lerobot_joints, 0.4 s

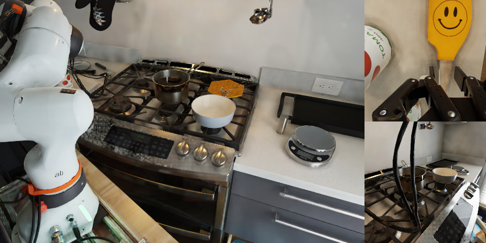R joints 49 62 39 -71 -41 123 -16, 197 732 34, 0 4 -100, -95 -31 -1, 37. Camera -78 -522 640, 58 56 -60, 69 -73 -2
{"j1.pos": 48.9, "j2.pos": 61.8, "j3.pos": 39.2, "j4.pos": -70.7, "j5.pos": -41.3, "j6.pos": 122.7, "j7.pos": -15.5, "grip.pos": 42}

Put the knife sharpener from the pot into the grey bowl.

{"j1.pos": 39.1, "j2.pos": 48.3, "j3.pos": 45.3, "j4.pos": -80.7, "j5.pos": -35.0, "j6.pos": 116.6, "j7.pos": -18.9, "grip.pos": 42}
